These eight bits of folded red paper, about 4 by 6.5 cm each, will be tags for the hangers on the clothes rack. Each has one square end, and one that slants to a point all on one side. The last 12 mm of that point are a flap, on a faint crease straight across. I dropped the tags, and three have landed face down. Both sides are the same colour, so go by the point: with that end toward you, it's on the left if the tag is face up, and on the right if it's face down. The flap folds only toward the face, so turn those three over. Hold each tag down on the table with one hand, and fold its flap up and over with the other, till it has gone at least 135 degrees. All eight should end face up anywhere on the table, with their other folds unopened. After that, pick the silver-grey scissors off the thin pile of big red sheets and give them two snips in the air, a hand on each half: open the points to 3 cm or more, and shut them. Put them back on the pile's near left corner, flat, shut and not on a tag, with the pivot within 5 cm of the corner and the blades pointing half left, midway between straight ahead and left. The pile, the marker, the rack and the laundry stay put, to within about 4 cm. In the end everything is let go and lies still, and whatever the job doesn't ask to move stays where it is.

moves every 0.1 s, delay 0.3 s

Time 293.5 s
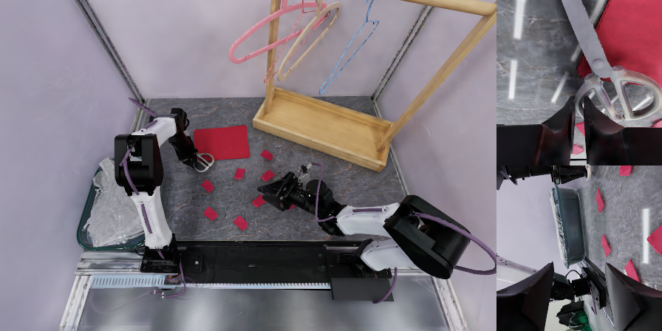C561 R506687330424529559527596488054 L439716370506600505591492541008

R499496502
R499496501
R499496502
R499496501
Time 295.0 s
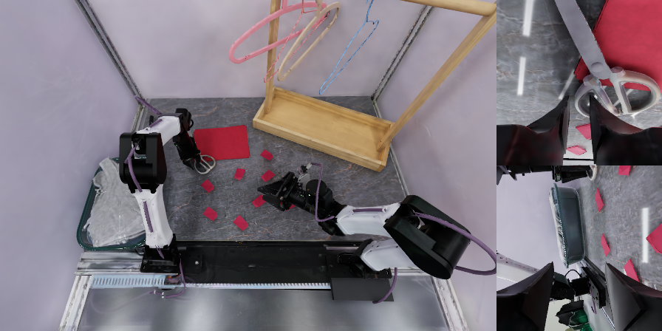C561 R506686330424529559527596488054 L439717370502600502593497538021

L499492502500502500505
L499487501
L499476501
L499467499
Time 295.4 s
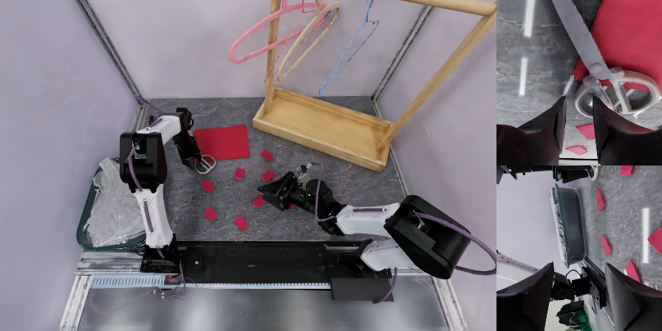C561 R506686330424528559527596488054 L439717371502600502593497537027

L499447498
L498429497
L498418494
L497413491
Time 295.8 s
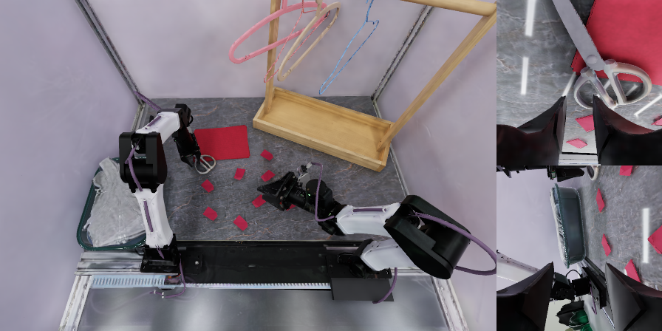C561 R506686330424528559527596488054 L439712372502600501593498536028

L497435486
L497459483
L498481481496500500500
L498488486
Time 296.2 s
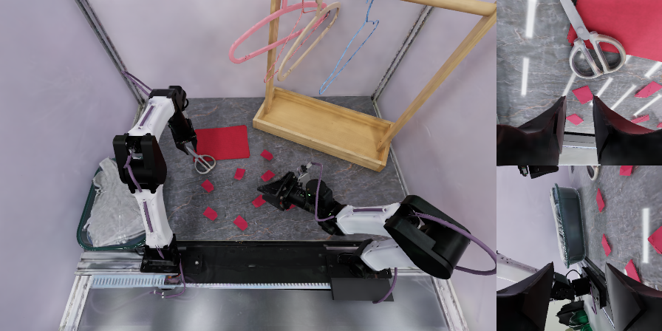C561 R506686330424528559527596488054 L439692375502600504593496535028

L498489492
L498490496
L499490499
L500492501503500500500
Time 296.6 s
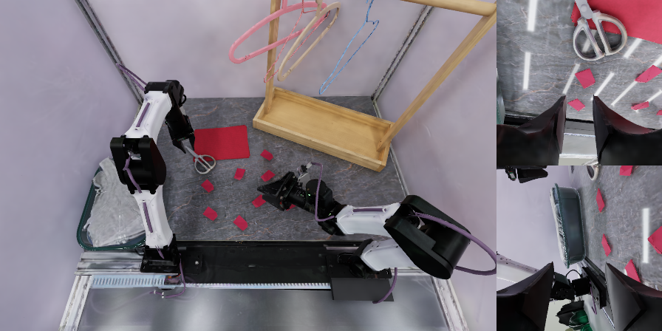C561 R506686330424528559527596488054 L439687371502600500594498535028

L500497501
hold
L500503501
L500503501
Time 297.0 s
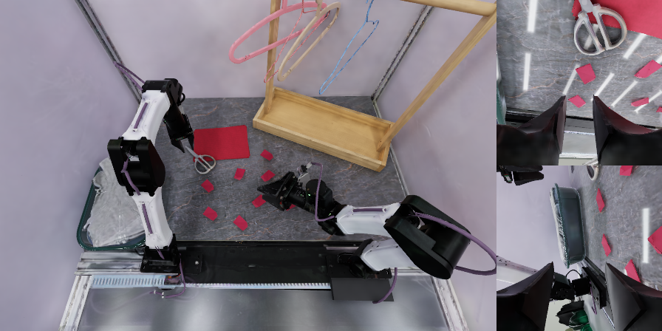C561 R506686330424528559527596488054 L439684371502600501594498535028

L500503501
L500503500
L500503500
L500503500
L500503500
L500503500
L500503500
L500503500
L500503500
L500502500
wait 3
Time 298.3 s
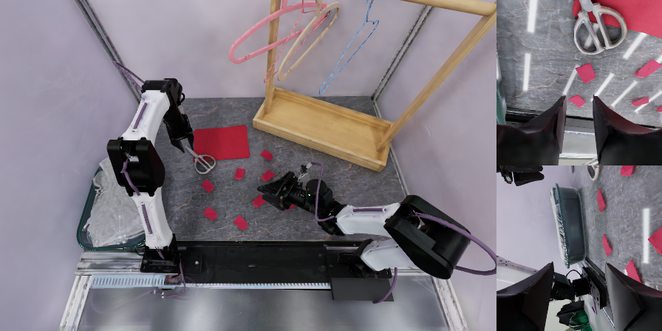C561 R506686330424528559527596489054 L439684370502600501594498535028

hold
hold
hold
hold
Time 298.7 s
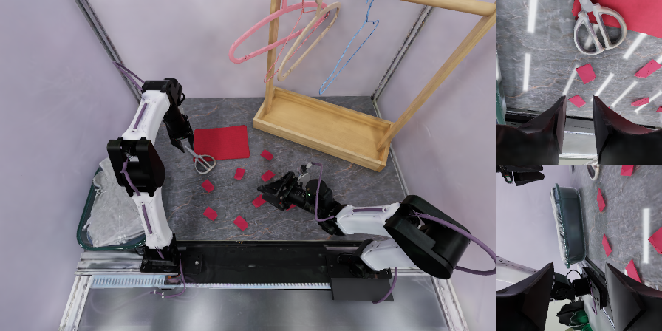C561 R506686330424528559527596489054 L439684370502600501594497535028

done
